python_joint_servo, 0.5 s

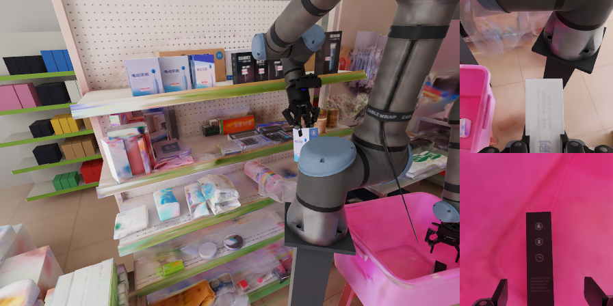R joints -75 -170 -115 2 98 -135, 366 -300 -717, -25 7 -96, 51 86 -7, 77. L joints -61 -84 -119 -101 94 -178, 277 324 -141, -52 -20 -83, -42 91 4, 28. Camera -504 397 146, 88 22 -43, 23 -97 -5
right.servo_j([-1.305, -2.959, -2.013, 0.027, 1.702, -2.353])
right.gripper.move(0.077)
left.servo_j([-1.063, -1.474, -2.070, -1.756, 1.644, -3.108])
left.gripper.move(0.028)

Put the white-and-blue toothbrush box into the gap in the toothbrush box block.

right.servo_j([-1.305, -2.966, -2.012, 0.028, 1.703, -2.366])
left.servo_j([-0.566, -1.391, -1.785, -2.001, 1.691, -3.406])
left.gripper.move(0.000)
